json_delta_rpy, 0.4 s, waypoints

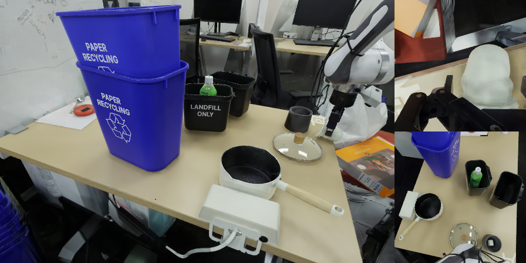R 477 -343 36, -3 -2 -100, -23 97 -1, 85. Camera 258 506 468, 65 -54 -54, -63 -78 2

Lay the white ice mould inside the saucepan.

{"arm": {"position": {"x": 2.4, "y": 1.1, "z": -2.0}, "rotation": {"roll": 0.5, "pitch": -0.9, "yaw": 0.0}, "grip": 0.29}}
